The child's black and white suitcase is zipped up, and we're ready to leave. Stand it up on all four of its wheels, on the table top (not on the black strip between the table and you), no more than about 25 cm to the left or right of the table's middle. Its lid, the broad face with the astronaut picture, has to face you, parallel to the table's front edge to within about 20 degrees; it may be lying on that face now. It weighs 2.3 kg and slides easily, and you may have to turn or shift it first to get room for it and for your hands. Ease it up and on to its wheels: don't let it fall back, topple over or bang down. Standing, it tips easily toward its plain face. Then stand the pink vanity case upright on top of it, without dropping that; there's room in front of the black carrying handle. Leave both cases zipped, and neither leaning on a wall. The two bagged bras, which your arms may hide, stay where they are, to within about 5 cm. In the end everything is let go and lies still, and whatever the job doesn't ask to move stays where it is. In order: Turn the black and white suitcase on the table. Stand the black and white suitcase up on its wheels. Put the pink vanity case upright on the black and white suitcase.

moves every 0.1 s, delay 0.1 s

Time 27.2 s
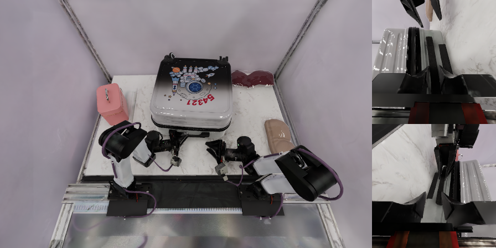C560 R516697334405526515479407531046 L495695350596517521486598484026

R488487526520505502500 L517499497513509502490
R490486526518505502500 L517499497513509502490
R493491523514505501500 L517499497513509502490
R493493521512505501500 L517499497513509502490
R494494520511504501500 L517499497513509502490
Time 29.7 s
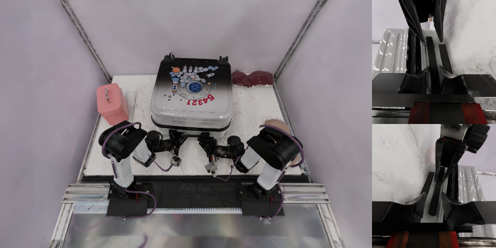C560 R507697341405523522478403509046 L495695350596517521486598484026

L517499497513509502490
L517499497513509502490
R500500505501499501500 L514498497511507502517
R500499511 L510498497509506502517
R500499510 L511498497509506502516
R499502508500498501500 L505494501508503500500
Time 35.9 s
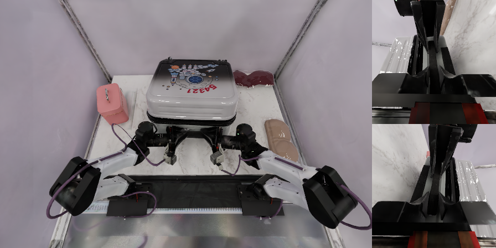C560 R508668340403515518489403523027 L496666340599511507492595470025

R500449478486500508490 L501450479494500496490
R500448477486500508490 L502450477494500496490
R500448476485500509490 L502449476494499496490
R500447475486499509490 L502449475493500496478
R499445475487499510490 L502447474493500495478
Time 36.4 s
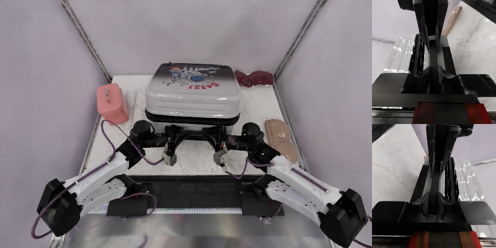C560 R509655333403514518493407536026 L497653334599511509493591459023

R499441474488499510490 L501443473494500494478
R499440473487499510490 L502441472494500493490
R500439471486499510490 L502440470493501493490
R500439470485498509490 L503440469492502493490
R500439469485498509490 L503440468491503493490
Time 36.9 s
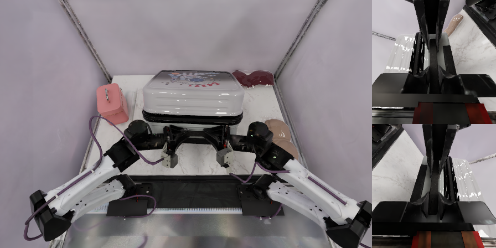C560 R509643327403513518497412547024 L497641327598514513495585448022

R500438468485497509490 L503439466491503492490
R500438466485496509490 L503439465490504492490
R500438465485496509490 L503439463490504491490
R500437465484496510490 L503438463489504491490
R500437466484496510490 L503438464489504491490
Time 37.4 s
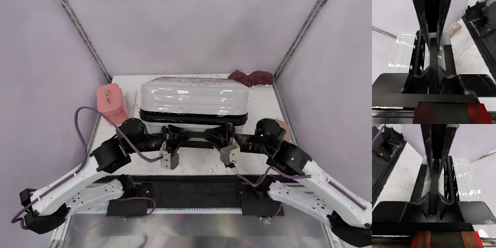C560 R510630319403516517497420560025 L498628320597517515496577437022

R500437468484496510490 L504438465488504491490
R500437469483496510490 L504438466488504490490
R500437468483496511490 L503439466487504489490
R500437469482496511490 L503440468487504489490
R500437471482496512490 L502441470486503489490
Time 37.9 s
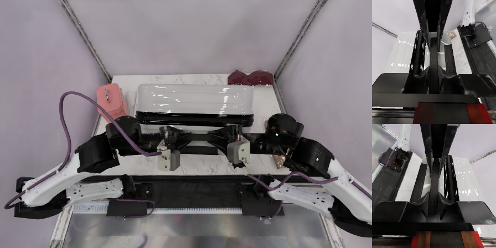C560 R511617310403519513496431572025 L499615311597520515498565424022

R500439474481496512490 L502443473486503489490
R500441476481497512490 L502444475486503488490
R500444479482497513490 L501448479487503488490
R499446481483497513490 L501450481487503487490
R499453484487497514490 L501456484491504487490
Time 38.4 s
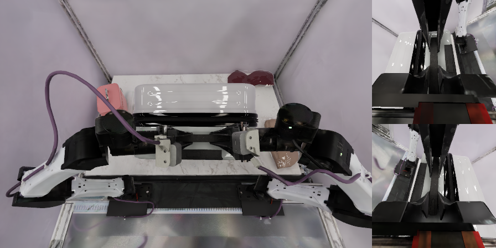C560 R511607305403523509495446584024 L499605306596523515501552415022

R498460487490497514490 L501461486494504486490
R498464488493496514490 L502465486496505486490
R498465488495496514490 L502465487497505485490
R497465487495496514490 L502465487497505485490
R497465487495496514490 L502465487497505485490
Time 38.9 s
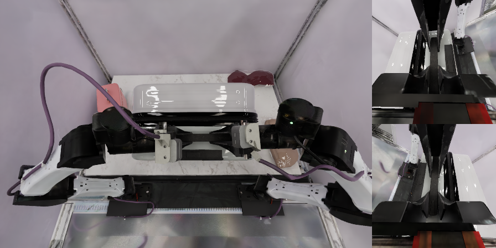C560 R511605304403524509495451587024 L499603305596525515501549413022

R498465487496496514490 L502466487497505486490
R498466490497497513490 L502467488498505486490
R498469492499497512490 L503469491499504487490
R498473495502498511490 L503473495502503488490
R497476498505498510490 L502476498504502490490
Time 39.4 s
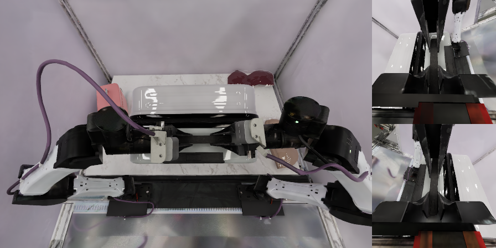C560 R511602302403522505496459591023 L499601302597522512501542409022

R497478500506499509490 L502478500506502491490
R497480501507499509490 L502479501507501492490
R497480502507500509490 L503480501507501492490
R497480502507500508490 L503480501507501492490
R497480502507500508490 L503481502507501492490
R497481503507500508490 L502481502506501492490
R497481503507500508490 L502481502506501492490
R497481503507500508490 L502481502506501492490
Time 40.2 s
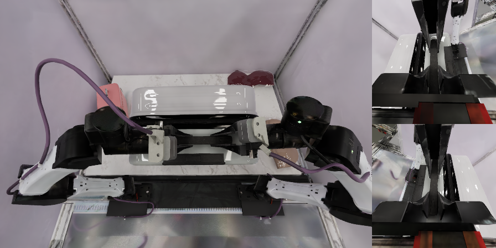C560 R511601301402521504496461592023 L499600302597520510501541409022

R497481503507500508490 L502481502506501492490
R497481503507500508490 L502482502505500492490
R497482503507500508490 L502482503503499492490
R496482504507500508490 L502483503502499493490
R496483504506500507490 L502484503502498493490
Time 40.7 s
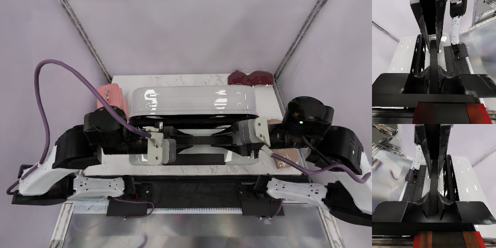C560 R511601301402520504495460591023 L499599301598519509499544410022

R496484504506501507490 L502485503501498493490
R496484504506501507490 L502485503501498493490
R496484504505500507490 L502485503501498493490
R496484504505501507490 L502485503501498493490
R496484504505501507490 L502485503501498493490
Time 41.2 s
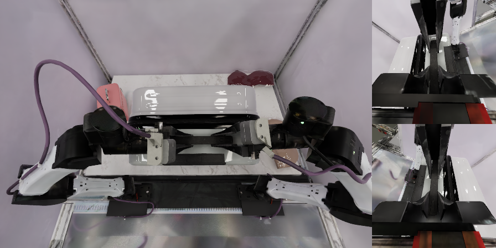C560 R511600300402519504495458591023 L499599301598519509499545411023

R495485503504501507490 L502486503501498494490
R496485504504501506490 L502486503501498494490
R496485504503501506490 L502486503501498494490
R496486505503501506490 L502487503501498494490
R496486504503501506490 L502487503501498494490
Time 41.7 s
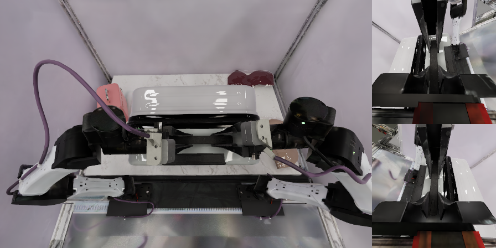C560 R511600300402518503495457590024 L499598301598518509500545411022

R496486504503501506490 L502487503501498494490
R496486504503501505490 L502487503501499494490
R496487504503501505490 L503488503501499494490
R496487504503501505490 L503488503500499494490
R496487504502501505490 L503488503500499495490
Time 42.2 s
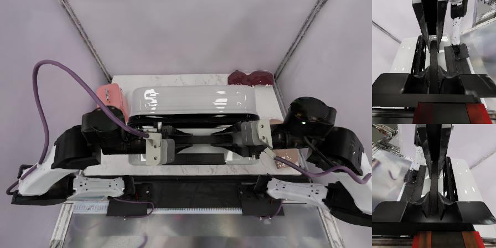C560 R511599301402518503495457590024 L499598301598518509500545411022

R496487504502501505490 L503488502500499495490
R496487504502501505490 L503488502500499495490
R496486513500501505490 L503487512498499495490
R496484522497501505490 L503485522495499495490
R496482533494501505490 L503484532492500495490
R496483537490500504490 L504485537489500496490
R497486538488499503490 L505488538487501497490
R497489536486498503490 L505490538485502498490
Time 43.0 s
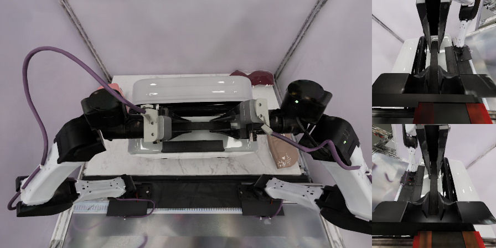C560 R510596311401515506499460592024 L498595312598514511504540409022

R498492535484497502490 L506493538484503499490
R498494535483497502490 L506495538483503499490
R498496536482497501490 L506498537483503499490
R498498535482497501490 L506499537483503499490
R498500533481498501490 L506502535482504499490
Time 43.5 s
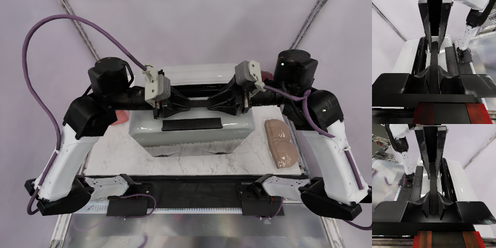C560 R510593328401515505500471596023 L497593328598514511507528404022

R499502531481498501490 L507503534482505499490
R499503527481498501490 L507505530483505499490
R499504523481497501490 L507506527483505499490
R499505520482497501490 L507507523483504499490
R499506517482497501490 L507508520483504500490
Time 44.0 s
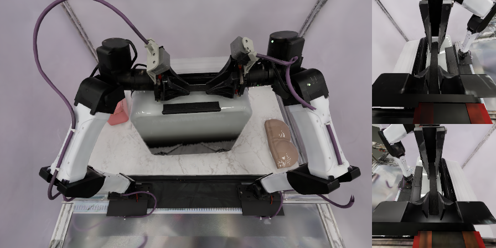C560 R509593341401514504501481598023 L497593342599513510507518402022

R499506510484497500490 L507508513485505500490
R500508508483498500490 L507510512484505500490
R499509507483498499490 L507512510484505500490
R500510507482498499490 L507512511484504501490
R500510505483498499490 L507513509484504501490
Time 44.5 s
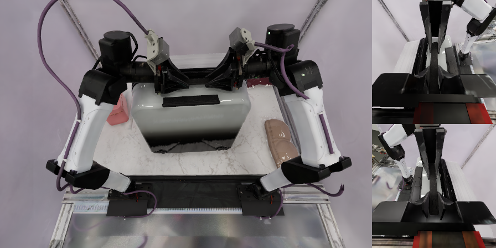C560 R509592347401513503501484599023 L497592348599512509508515401022

R500512505482498499490 L508514508483505501490
R500513504482498499490 L507515508483504501490
R500513505481498499490 L507516510482504501490
R499514507481498499490 L507517510482504501490
R500514504481498499490 L507517508482505501490
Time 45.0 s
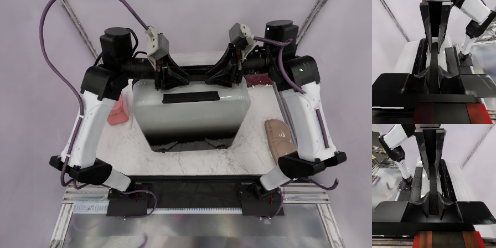C560 R509592350401513503501486599023 L497591350599512509508513401022

R500515502481498499490 L507517506483505502490
R500515500481498499490 L507518503483505502490
R499515499481498498490 L507518502483504502490
R498515497482497499490 L506518501483504502490
R498515497482497499490 L506518501483504502490
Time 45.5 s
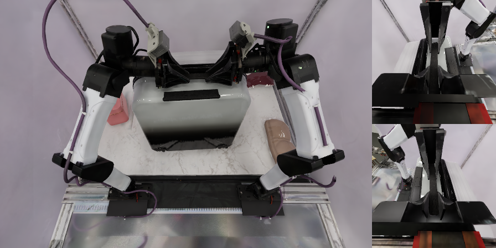C560 R509592352401513503502487599023 L497591352599511508507512401022

R498515496482497498490 L506518500483504502490
R498515496483497498490 L505518500484503503490
R498514495484497498490 L503517499486502503490
R499514494485498498490 L503517497487502504490
R499514494486498498490 L503517497488501504490
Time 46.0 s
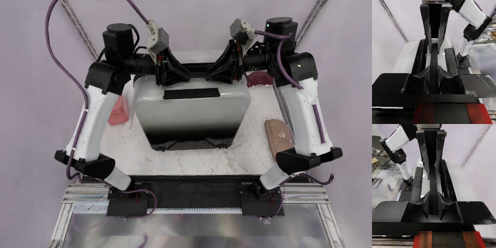C560 R510592353401512502501490599023 L497591353599510506505508400022

R499514494488499497490 L503517497489501504490
R499514495489499497490 L503517498490501504490
R499514496491499497490 L503517499491500504490
R499514497491500497490 L503517500492500504490
R499513498492500497490 L503517501492500504490
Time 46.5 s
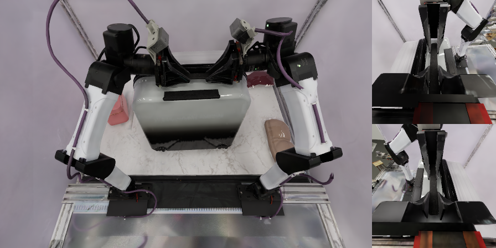C560 R510592352401511501500495600023 L498591352599510504504505400022

R499513499493500497490 L503516502493499504490
R499513500494501497490 L503516503493499504490
R499512501494501497490 L503516503493498504490
R499512501495501497490 L503516503494498504490
R499512502495502497490 L503516504494498504490
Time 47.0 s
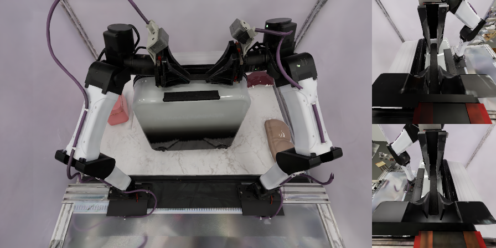C560 R510592351401511499499496600023 L498592352599510503503503400022

R499512502495502497490 L503516504494498504490
R499511502496502497490 L503509504494498504527
R499511503496502497490 L503503505494498504527
R499511503496502497490 L495495505495498503525
R499508511501505497490 L484500509493495504500
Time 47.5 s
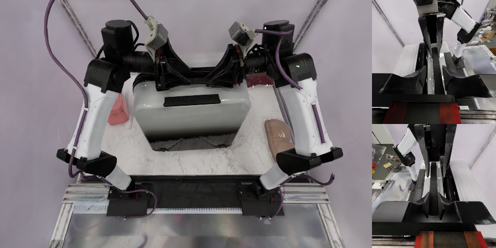C560 R509593348401511494494502600022 L498584349600506498498508400048

R500508513501507497490 L470513510489488506500
R500508513501507497490 L460520513486481507500
R500508513501506497490 L458527503484474508493
R500508513501506496490 L459527490485470508492
R500508513501506496490 L463527479487466509485
